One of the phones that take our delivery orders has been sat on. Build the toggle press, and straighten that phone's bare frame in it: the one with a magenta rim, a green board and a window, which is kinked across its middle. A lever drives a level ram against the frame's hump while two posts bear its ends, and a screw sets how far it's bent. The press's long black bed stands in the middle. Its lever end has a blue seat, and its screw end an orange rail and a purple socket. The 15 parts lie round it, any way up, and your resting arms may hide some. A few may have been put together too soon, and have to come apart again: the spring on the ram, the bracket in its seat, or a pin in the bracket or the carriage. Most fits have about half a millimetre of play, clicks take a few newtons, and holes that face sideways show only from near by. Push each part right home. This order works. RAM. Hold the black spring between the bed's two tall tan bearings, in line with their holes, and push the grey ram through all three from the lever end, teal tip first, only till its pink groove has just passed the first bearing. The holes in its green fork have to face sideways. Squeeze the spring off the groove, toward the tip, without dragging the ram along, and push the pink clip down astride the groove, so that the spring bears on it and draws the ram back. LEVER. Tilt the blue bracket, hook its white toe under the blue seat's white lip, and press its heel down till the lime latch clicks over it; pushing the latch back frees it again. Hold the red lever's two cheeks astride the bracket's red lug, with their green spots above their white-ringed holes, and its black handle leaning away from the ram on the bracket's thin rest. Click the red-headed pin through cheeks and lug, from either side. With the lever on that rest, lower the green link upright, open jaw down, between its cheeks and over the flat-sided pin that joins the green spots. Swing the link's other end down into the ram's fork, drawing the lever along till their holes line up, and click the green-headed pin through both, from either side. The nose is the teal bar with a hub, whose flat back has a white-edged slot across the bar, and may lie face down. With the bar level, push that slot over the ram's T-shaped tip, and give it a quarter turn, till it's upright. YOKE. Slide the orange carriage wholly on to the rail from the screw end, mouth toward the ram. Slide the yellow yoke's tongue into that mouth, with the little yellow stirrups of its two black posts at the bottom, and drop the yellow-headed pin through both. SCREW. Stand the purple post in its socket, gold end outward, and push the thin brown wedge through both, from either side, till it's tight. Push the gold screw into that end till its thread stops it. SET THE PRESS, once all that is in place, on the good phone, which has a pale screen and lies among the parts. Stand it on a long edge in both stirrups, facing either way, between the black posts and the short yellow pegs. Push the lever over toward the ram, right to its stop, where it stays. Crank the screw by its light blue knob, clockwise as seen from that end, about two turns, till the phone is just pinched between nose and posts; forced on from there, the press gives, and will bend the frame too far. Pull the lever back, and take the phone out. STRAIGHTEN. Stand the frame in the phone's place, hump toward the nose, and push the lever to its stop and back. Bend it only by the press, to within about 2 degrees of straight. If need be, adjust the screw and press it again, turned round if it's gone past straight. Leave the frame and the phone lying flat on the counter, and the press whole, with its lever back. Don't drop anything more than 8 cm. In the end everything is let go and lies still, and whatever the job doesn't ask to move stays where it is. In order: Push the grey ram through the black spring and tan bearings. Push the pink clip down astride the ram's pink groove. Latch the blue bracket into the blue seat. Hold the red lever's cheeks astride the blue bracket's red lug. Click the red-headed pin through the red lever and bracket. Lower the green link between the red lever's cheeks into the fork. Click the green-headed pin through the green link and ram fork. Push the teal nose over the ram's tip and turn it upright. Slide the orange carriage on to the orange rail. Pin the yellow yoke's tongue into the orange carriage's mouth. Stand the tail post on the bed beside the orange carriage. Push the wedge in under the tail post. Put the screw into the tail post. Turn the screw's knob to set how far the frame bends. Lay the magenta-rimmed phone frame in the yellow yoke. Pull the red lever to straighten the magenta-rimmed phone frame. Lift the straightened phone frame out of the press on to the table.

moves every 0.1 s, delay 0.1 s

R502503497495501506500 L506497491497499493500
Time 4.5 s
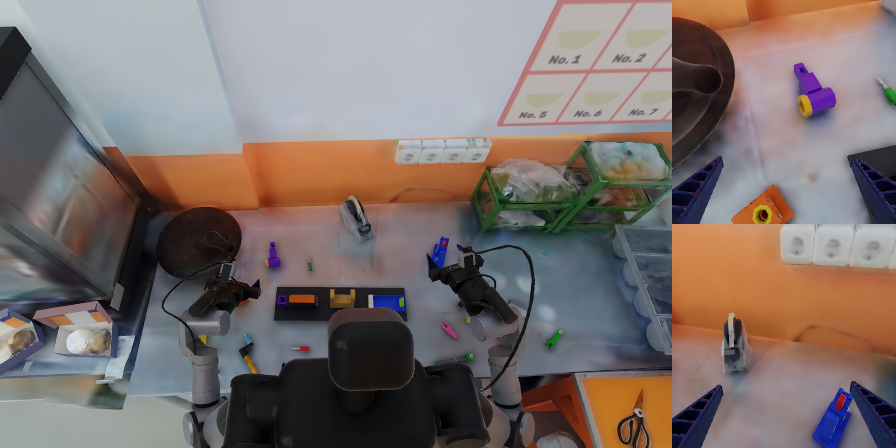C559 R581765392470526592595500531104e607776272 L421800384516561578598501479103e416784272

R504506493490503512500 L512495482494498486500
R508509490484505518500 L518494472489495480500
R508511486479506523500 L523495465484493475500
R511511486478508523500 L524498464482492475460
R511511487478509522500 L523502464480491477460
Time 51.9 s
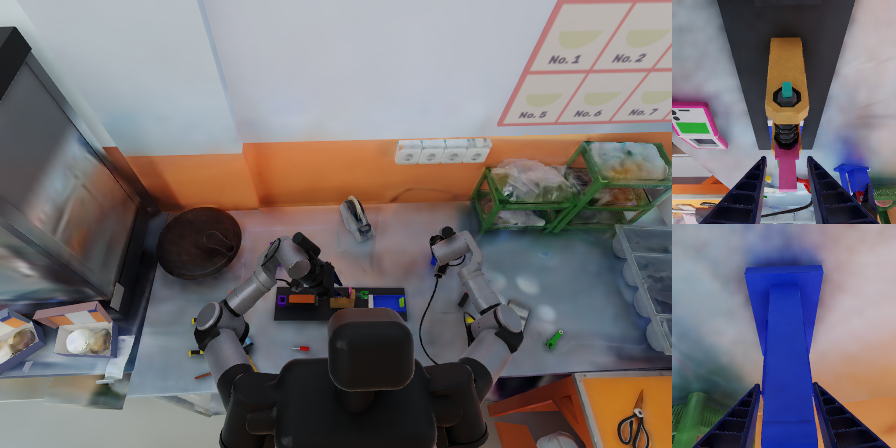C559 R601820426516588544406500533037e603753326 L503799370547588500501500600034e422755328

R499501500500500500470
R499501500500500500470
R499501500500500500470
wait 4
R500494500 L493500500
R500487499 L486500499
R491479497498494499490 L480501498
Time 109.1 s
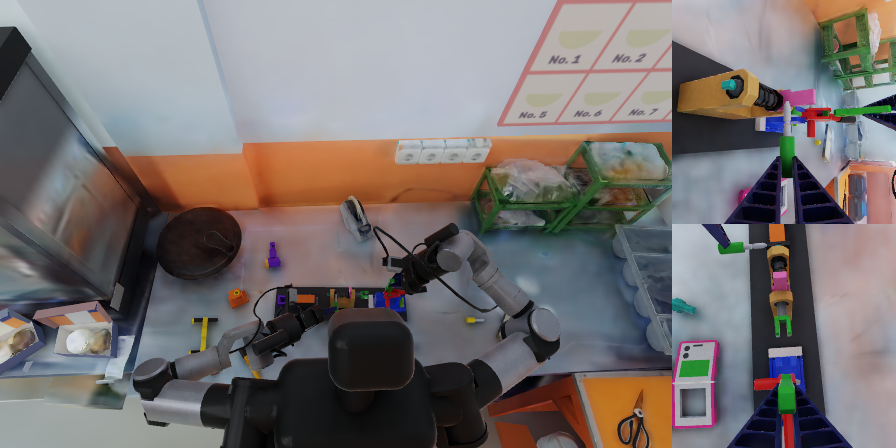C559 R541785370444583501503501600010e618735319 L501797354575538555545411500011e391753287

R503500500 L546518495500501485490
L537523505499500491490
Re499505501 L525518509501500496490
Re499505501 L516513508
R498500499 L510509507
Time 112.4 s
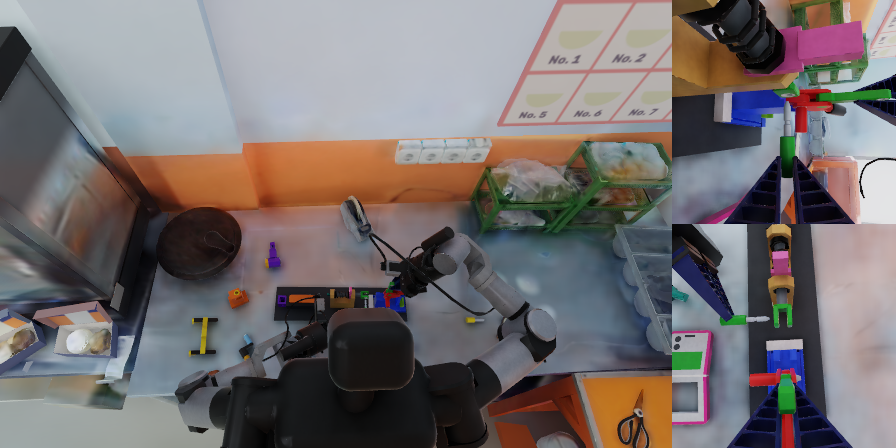C559 R541791370447585501502501600010e617738319 L524807355582521553525403500011e409777285

R500504500
R500502500
hold
hold
R499501500501500492490
R496502500501500484490
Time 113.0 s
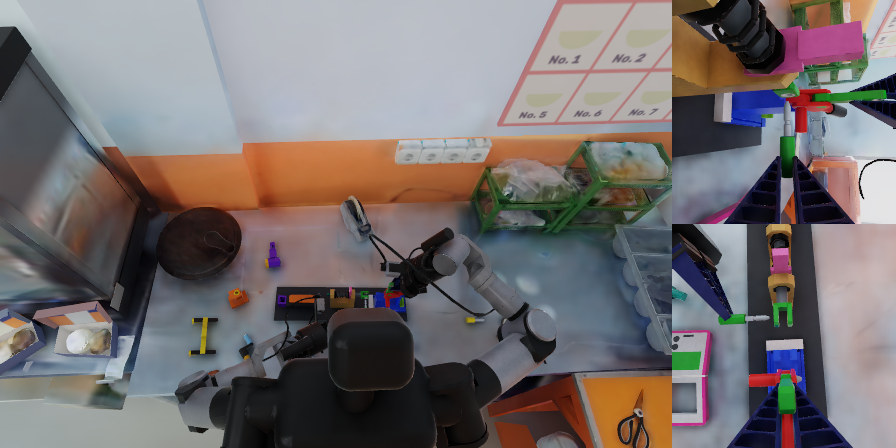C559 R541792370448585501503501600010e616738321 L524807355582521553525403500011e409777285

R495502499501499481490
R496502499500499481490
R496503499500499481490
R496503499500499482490
R495504499500499490490
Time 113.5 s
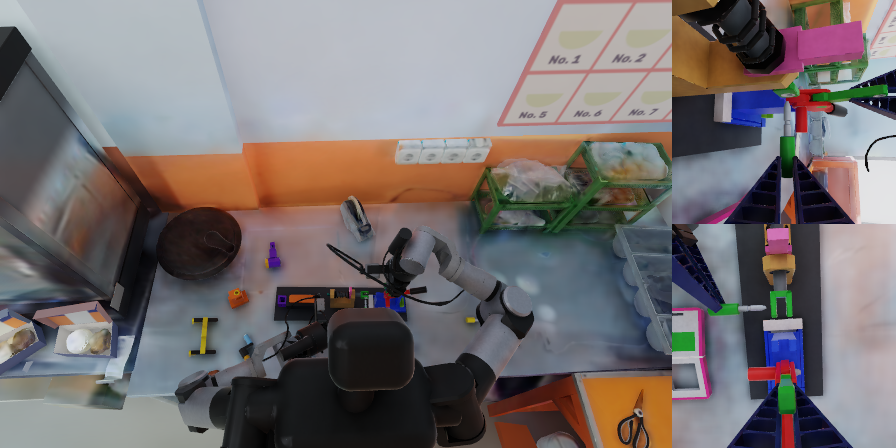C559 R539793370475597501503500600010e604735333 L524807355582521553525403500011e409777285

R493505499e493489506
R492508499500500502490e501490501
R492510499500500504490
R495512499499500505490
R497513499499501504490
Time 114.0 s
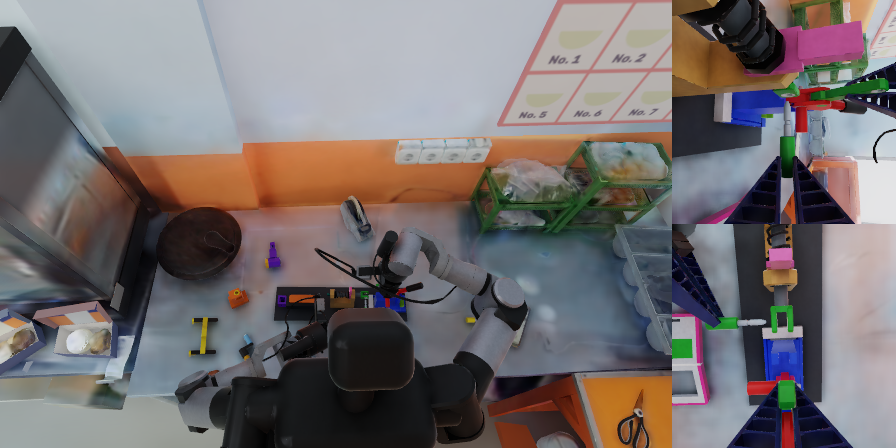C559 R534795370480598502502499600010e600732337 L524807355582521553525403500011e409777285

R499513499499501503490
R499514499499501503490
R498512499499501503490
R497509499
R497506499499500502490
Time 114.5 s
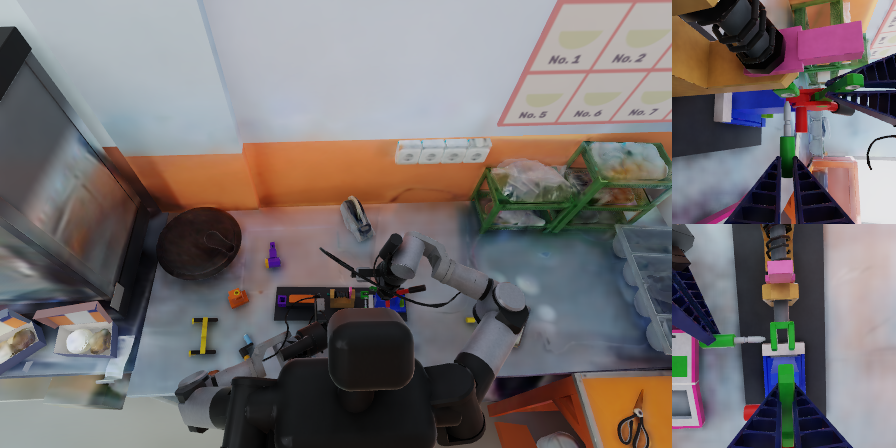C559 R531800370472596501502499600010e602735335 L524807355582521553525403500011e409777285

R496507499
R496507499500501502490
R495507499
R498505499
R499504498
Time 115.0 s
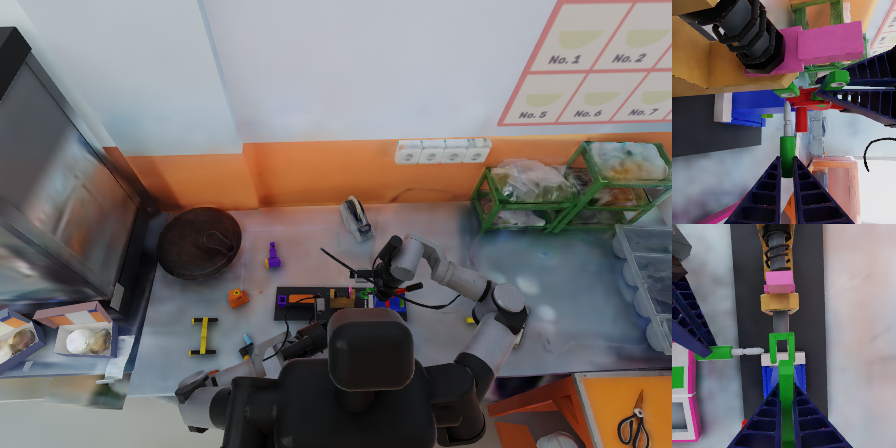C559 R529802370469595502502499600010e602737334 L524807355582521553525403500011e409777285

R501503499
R501503499
R501503498
R501502498
R501502499
R501503499
R501502499
R500504499499499501490
R498505498499498501490
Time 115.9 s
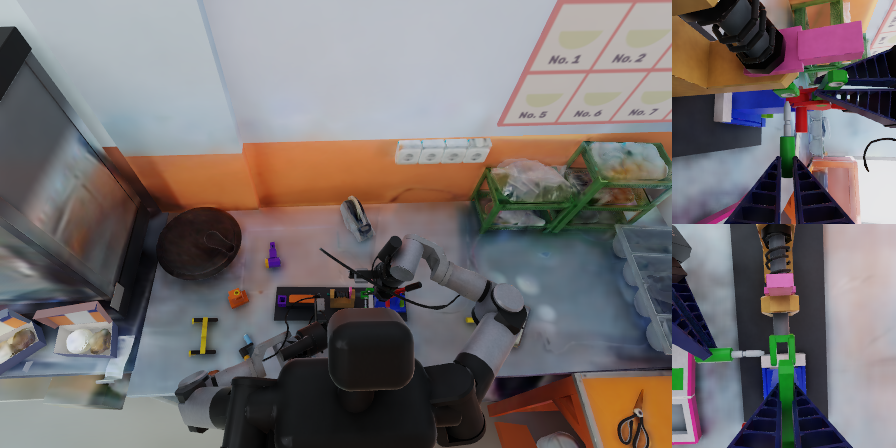C559 R529802370469595502502499600010e602737334 L524807355582521553525403500011e409777285

R498506499
R498506499499500501490
R500507499
R501508499
R503507499
